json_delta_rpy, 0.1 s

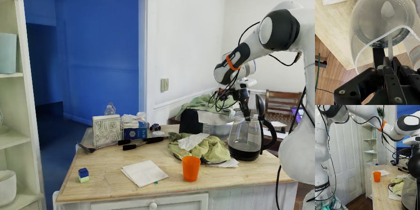R 303 -558 193, -32 -13 -94, 35 -93 1, 9. Camera 85 557 493, 56 -80 -22, -82 -57 2

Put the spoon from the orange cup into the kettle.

{"arm": {"position": {"x": -0.4, "y": 0.3, "z": -2.5}, "rotation": {"roll": 0.0, "pitch": -0.2, "yaw": -0.5}, "grip": 0.03}}
